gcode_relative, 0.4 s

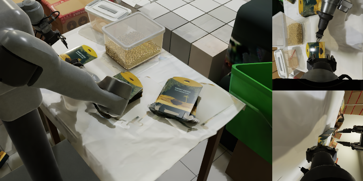R 400 275 8, 49 71 -50, -8 61 79, 0. L 348 339 79, 36 -1 -93, -93 2 -36, 58. Camera -142 -837 1033, 45 54 -71, 77 -64 0

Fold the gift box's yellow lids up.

T1 G91 G1 X0.2 Y-0.1 Z0.5 A0.0 B-0.4 C0.1 S0.0
T2 G91 G1 X64.0 Y2.8 Z-4.8 A-0.1 B13.7 C3.7 S57.1
